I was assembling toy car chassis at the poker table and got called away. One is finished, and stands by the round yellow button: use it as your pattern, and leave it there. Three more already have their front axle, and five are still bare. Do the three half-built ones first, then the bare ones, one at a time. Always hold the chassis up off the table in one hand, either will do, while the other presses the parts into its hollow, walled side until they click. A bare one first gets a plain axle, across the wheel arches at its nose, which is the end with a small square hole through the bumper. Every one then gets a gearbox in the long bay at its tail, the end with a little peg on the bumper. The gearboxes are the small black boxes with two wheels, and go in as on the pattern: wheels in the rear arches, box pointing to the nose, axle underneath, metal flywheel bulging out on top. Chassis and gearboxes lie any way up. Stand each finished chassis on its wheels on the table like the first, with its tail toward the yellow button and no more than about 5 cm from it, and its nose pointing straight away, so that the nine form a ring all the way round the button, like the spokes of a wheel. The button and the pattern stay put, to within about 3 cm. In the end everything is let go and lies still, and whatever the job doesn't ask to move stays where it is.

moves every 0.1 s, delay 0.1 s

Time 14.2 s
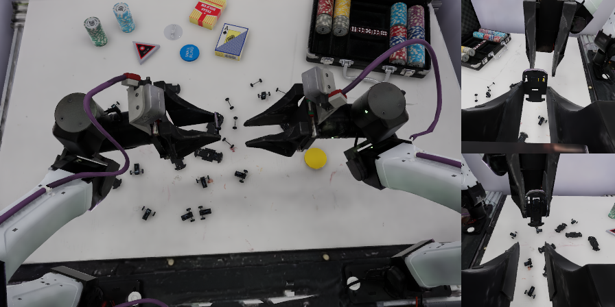C568 R508644317400495495495497600037 L489639319598493520520502402028

R507548499487506465514 L418510501494469506490
R506559500485510457514 L423516503491467506490
R504574497482513442511 L437522504489471505490
R504585492481516430500 L448527504487475503490
R506594490480517420500 L464528505487481502490
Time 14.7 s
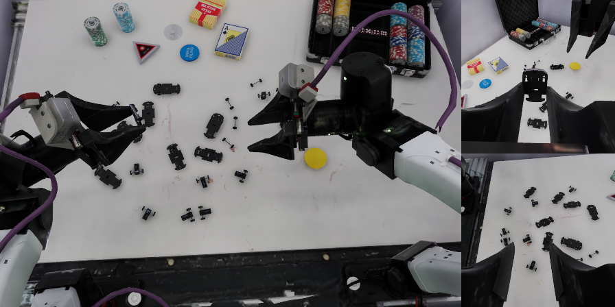C568 R505652320405531504505504600050 L460635320582497558558506419029

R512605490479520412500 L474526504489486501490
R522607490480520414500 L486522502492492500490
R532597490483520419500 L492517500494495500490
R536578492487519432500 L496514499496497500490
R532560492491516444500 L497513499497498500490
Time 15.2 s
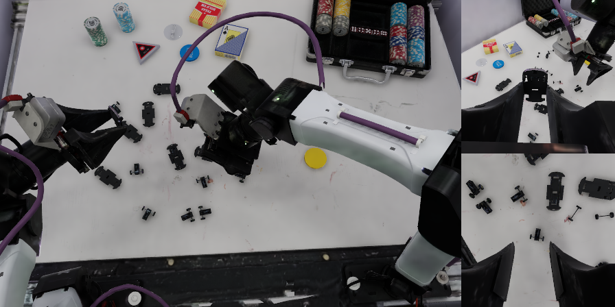C568 R499685319467594503527507596050 L454639321575502566566500425029

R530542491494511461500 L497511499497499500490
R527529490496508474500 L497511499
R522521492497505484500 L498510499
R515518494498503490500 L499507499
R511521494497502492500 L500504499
